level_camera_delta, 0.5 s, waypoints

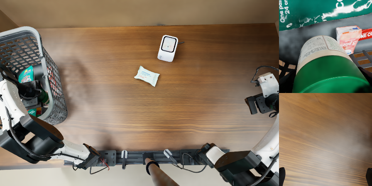R 487 678 205, 14 87 47, 90 -31 31, 103. L -444 756 223, 1 99 11, -20 -11 97, 70. Camera 912, 0 95 31, 100 0 0

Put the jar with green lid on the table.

R500500500500500500500 L496482502504500504496
